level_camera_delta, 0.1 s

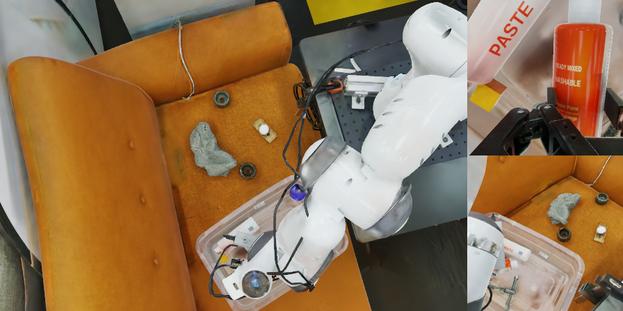R 65 1456 -51, 2 100 9, 97 0 -25, 48. Camera 1499, 0 98 21, 100 0 0

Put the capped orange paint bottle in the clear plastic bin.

R500499500499500500515
